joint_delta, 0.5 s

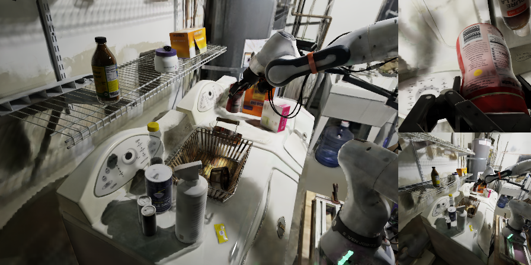R joints 53 -28 -86 -125 -35 151 7, 533 -366 209, 51 -16 -84, 34 94 3, 69. Camera 278 650 630, 33 -79 -53, -91 -42 6

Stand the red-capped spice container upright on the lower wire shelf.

R461567684553543377614460
